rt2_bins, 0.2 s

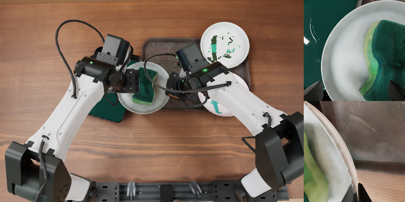R 312 -22 112, 11 44 -89, -21 -87 -45, 4. L 329 117 160, 25 -17 -95, -5 -99 16, 69. Camera 32 28 920, 30 1 -95, -2 -100 -2

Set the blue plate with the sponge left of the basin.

0 128 128 128 128 128 128 255 129 156 121 107 159 122 65
